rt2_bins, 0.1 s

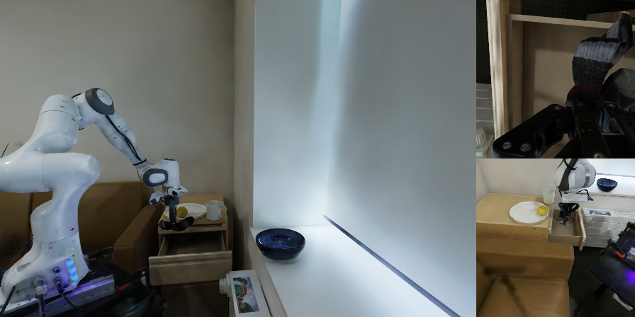R 510 115 228, 1 -3 -100, 67 75 -1, 13. Camera -199 -850 737, 78 61 -14, 61 -79 0

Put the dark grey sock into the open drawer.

0 131 124 117 129 128 125 255
